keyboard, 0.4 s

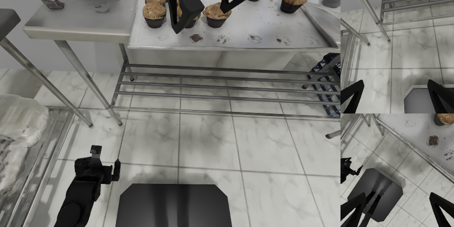R 52 129 256, -20 94 29, 82 -1 57, 99. L -252 597 132, -9 73 67, 99 16 -4, 99. Base. Camera 298, 0 87 50, 100 0 0

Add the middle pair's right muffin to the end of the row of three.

B 20 5 0.0
